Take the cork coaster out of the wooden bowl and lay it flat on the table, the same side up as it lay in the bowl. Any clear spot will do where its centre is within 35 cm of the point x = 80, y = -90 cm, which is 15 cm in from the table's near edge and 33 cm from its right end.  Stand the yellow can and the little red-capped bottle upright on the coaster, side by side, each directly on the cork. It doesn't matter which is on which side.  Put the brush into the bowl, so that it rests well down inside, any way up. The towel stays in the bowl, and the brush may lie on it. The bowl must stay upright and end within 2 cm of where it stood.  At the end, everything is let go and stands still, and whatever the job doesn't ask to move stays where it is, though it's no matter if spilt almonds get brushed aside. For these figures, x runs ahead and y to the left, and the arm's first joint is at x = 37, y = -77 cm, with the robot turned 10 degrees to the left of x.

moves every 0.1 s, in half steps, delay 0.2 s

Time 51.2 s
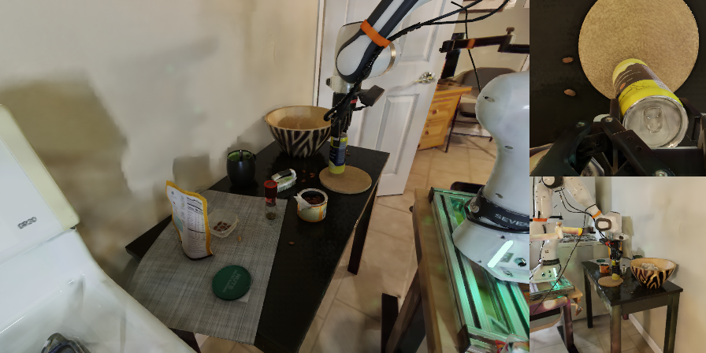C532 R563591454501600500445500416058e617454377

R496514505
R495506506502502504524
R497506508502502504524
R497506508502502504524
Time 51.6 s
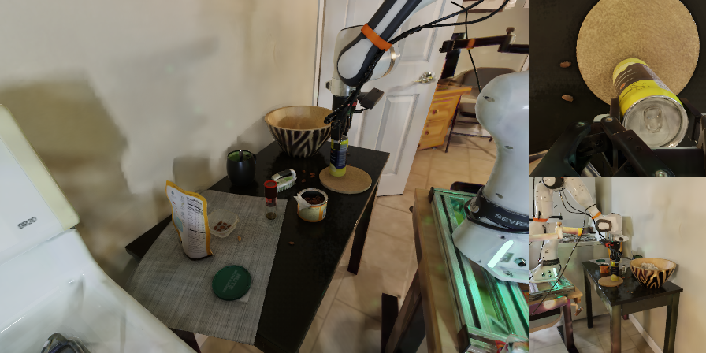C532 R564593453502600499445500416058e618454380

R496506505502500504517
R499484502502500504507
R498458499
R500426497
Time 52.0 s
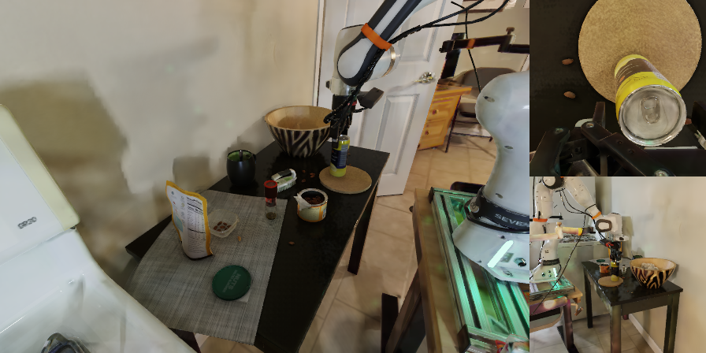C532 R563593454501600500445500417082e618454379

R504398495
R492400474
R475414452501496496500
R455444430501494496500
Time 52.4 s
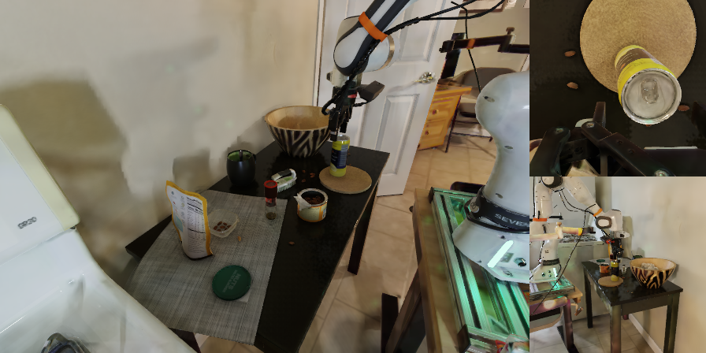C532 R562583456498600500443499418082e616453373

R443470419500494497500
R439488414
R442500413e472504440
R444508414e474504447
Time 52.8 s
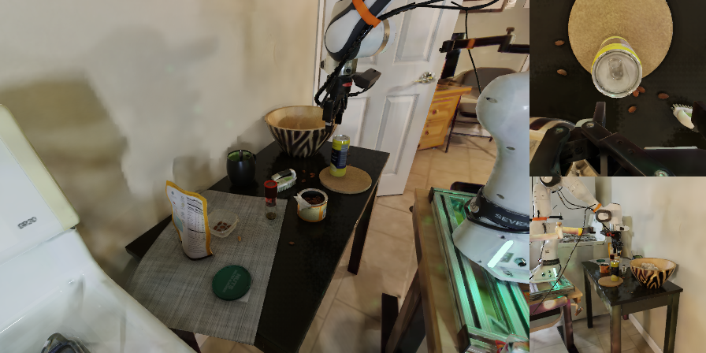C532 R553577448499600501445500416082e613452363

R447512417
R450514419499504494495
R450514422500504497495
R450516426500504497495
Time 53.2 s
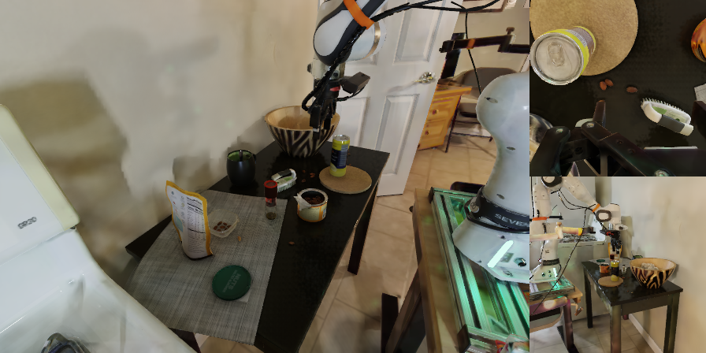C532 R543578439499600500446499416081e611452360

R446516428
R440516429
R437518430
R433518432e494502525
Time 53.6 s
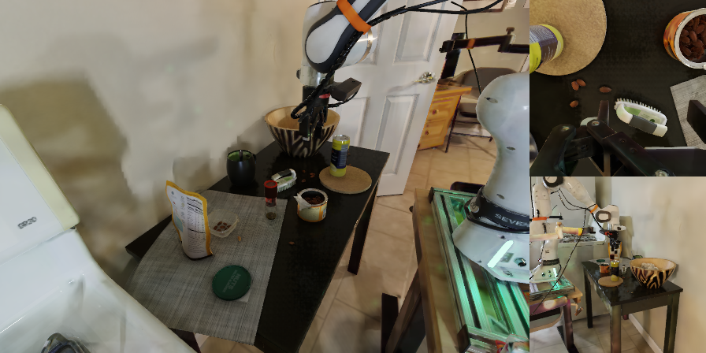C532 R535580428500600500445500416075e609453358

R432520433e503502554
R432520433
R432520433
R427520427491500506500
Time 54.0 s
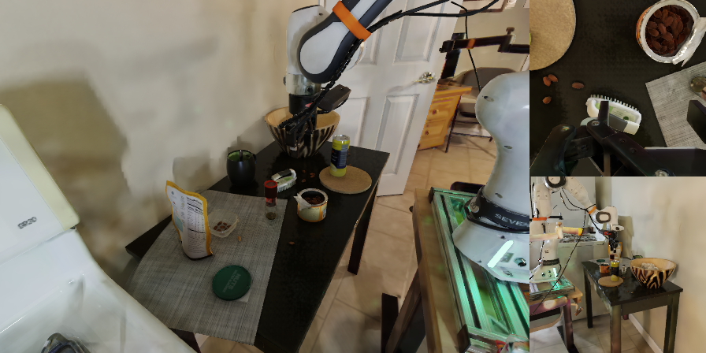C532 R525582419502600503445504416075e608453361

R426524419485500507500
R449524434485500504500
R458524439487500501495
R464520447491500499495
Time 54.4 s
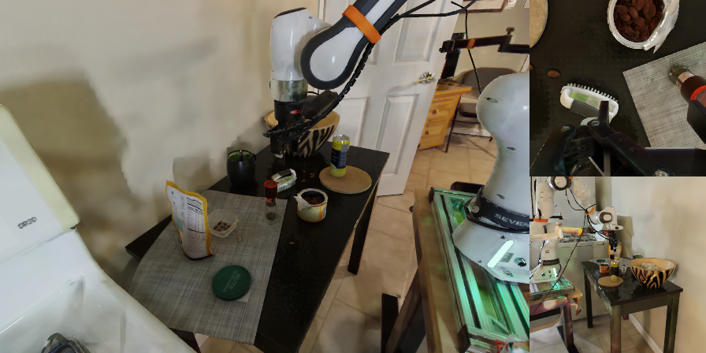C532 R515583411500600505445504417075e611454376

R466516451495500496500
R473514456496500495500
R481512461496500495500
R488512469498498493500
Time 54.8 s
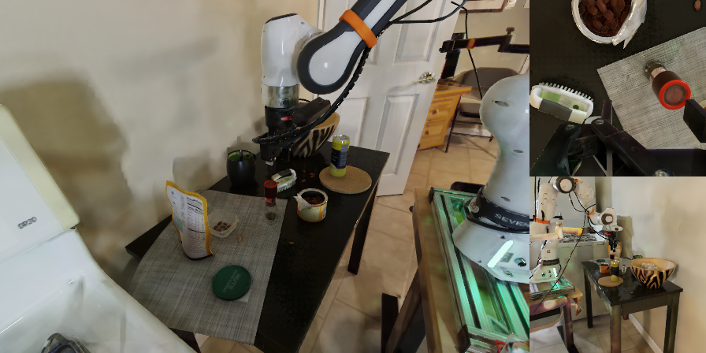C532 R509585405497600501444500417070e610457384

R492510474498498493500
R493510475498498493500
R493510475498498493500
R493510475498498493500
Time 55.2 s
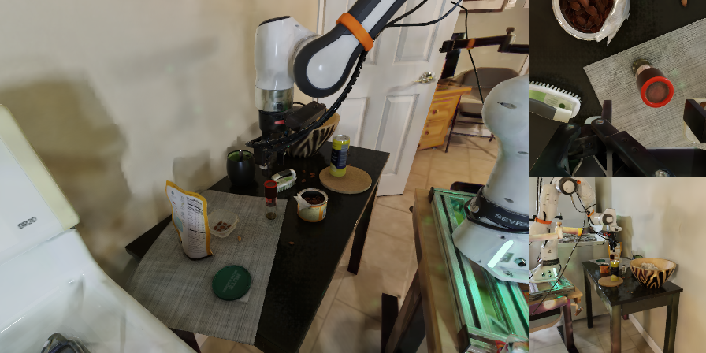C532 R505586401497600501444499417070e608458386

R495508476499498492500
R500508480499498492500
R505506484499498492500
R507506488499498492500
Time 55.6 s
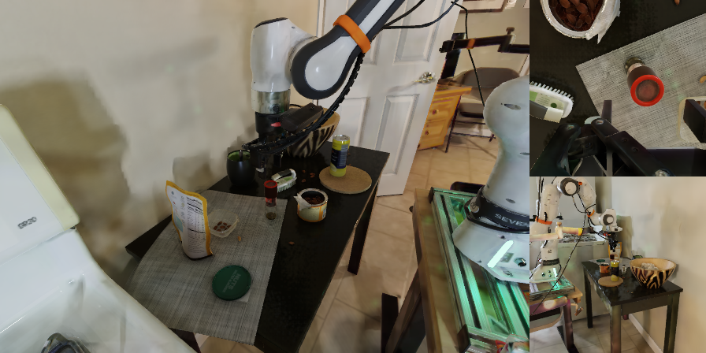C532 R503586400497600500444499417070e606459388

R510504490500498493500
R510504490500498493500
R510504490499498494500e498504506
R507504490e498504506
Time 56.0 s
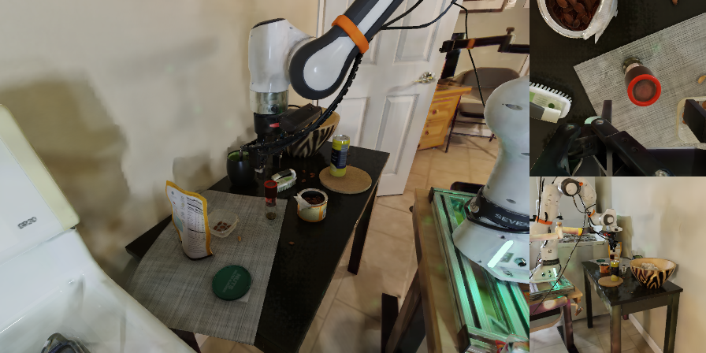C532 R503587399498600500444499417070e606460388

R503502492
R500500493
R499498494
hold
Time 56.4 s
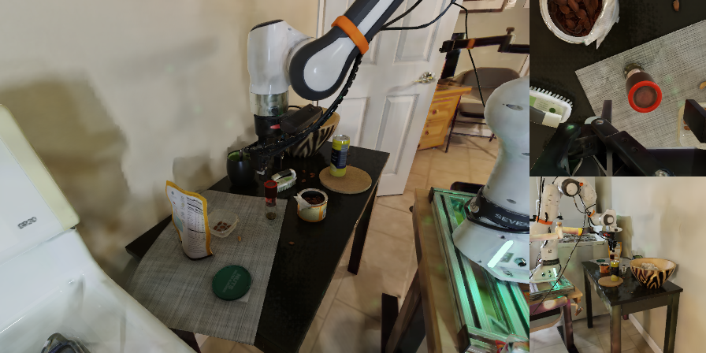C532 R504587398500600500445500417070e606460389

hold
hold
hold
R502500504
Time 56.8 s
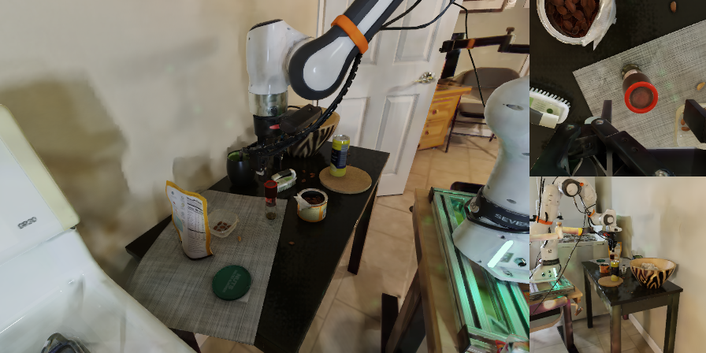C532 R503587397500600500445500416070e605460389

R502500504
hold
hold
hold
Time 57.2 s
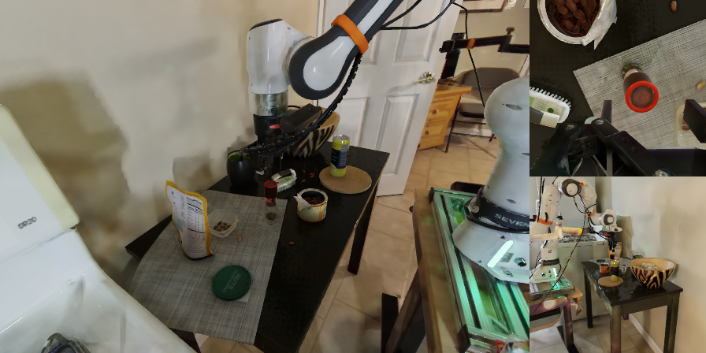C532 R503587398500600500445500417070e606460389

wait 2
R500518500
R497536500500500503500
R497550500
R495562496
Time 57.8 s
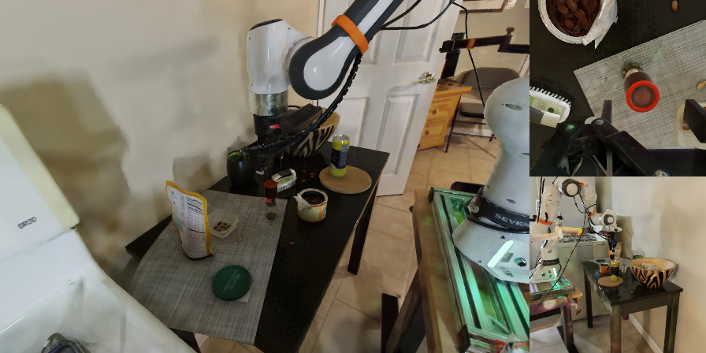C532 R503587398500600500445500416070e605461390

R492564494
R490564493
R489548495499500504460
R489530495499502504460
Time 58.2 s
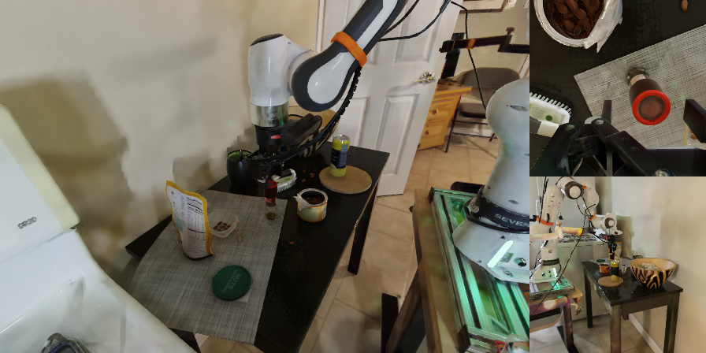C532 R504595399500600500445501416070e603464394

R488514496499502504460
R487504501502502504460
R488502503502500504460
R488502503502500504462
